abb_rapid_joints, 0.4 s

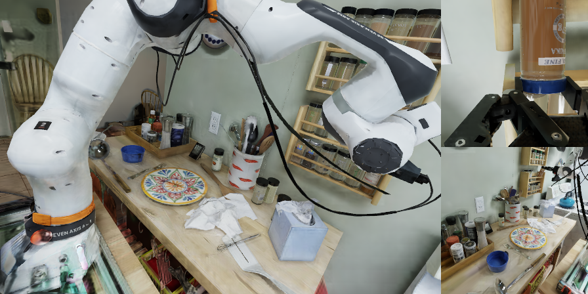R joints -22 24 -27 -95 128 115 -123, 695 -450 466, 99 7 14, -7 100 3, 50. Camera -77 -514 521, 69 62 -37, 71 -68 18
MoveAbsJ [-22.1,24.1,-26.8,-94.6,127.6,115.2,-123.3], vmax, fine, tool0;
g_MoveTo 49.7;

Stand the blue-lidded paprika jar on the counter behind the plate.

MoveAbsJ [-21.5,22.6,-26.6,-96.6,127.6,114.9,-125.1], vmax, fine, tool0;
g_MoveTo 9.6;
